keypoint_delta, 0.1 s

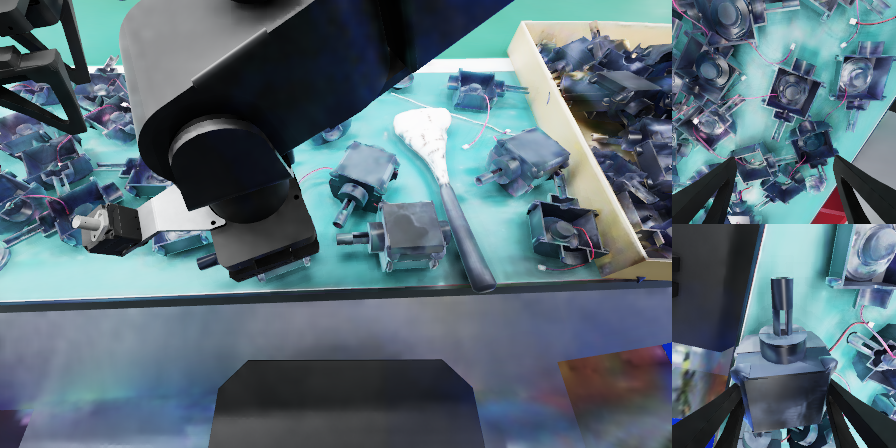R -62 257 141, -2 99 14, -37 -14 92, 60. L -251 186 250, 1 100 0, 34 0 -94, 76. Base. Camera 316, 0 86 51, 100 0 0

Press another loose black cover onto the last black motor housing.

R500509499485494537515506463 L500500500502500496499500504 B500500500
